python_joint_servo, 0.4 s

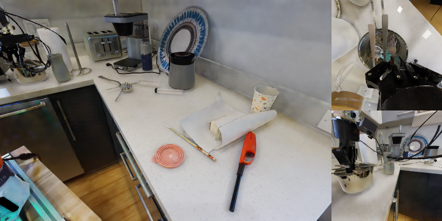R joints 38 34 29 -79 -12 119 -29, 356 660 115, -2 18 -98, -100 -9 0, 23. Camera 71 -605 410, 68 47 -56, 56 -83 -2
arm.servo_j([0.667, 0.589, 0.511, -1.386, -0.216, 2.077, -0.498])
arm.gripper.move(0.023)

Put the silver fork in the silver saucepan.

arm.servo_j([0.663, 0.584, 0.514, -1.392, -0.211, 2.078, -0.501])
arm.gripper.move(0.024)
